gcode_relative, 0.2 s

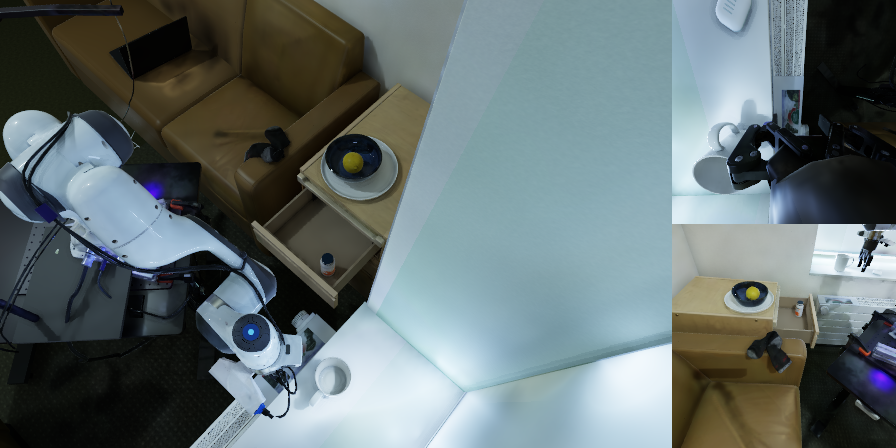R 445 -404 304, -3 -2 -100, -68 73 1, 72. Camera 599 -587 1434, 2 46 -89, 100 -5 0

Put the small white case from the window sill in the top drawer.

G91 G1 X-7.4 Y-18.9 Z5.2 A-0.2 B-0.3 C0.0 S71.5
